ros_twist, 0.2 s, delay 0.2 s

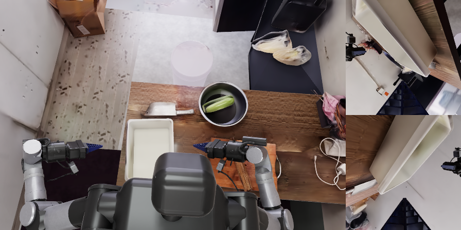R 282 -97 185, 13 86 -50, -59 47 65, 0. L 257 346 184, 21 -84 -50, 52 53 -67, 0. Camera 24 0 1335, 33 1 -94, 5 -100 0

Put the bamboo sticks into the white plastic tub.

right_twist: {linear: {x: 0.002, y: 0.002, z: 0.000}, angular: {x: -0.27, y: -1.74, z: 1.00}}
right_gripper: {position: 0.000}
left_twist: {linear: {x: -0.005, y: 0.000, z: -0.002}, angular: {x: 0.46, y: -1.68, z: -1.00}}
left_gripper: {position: 0.000}
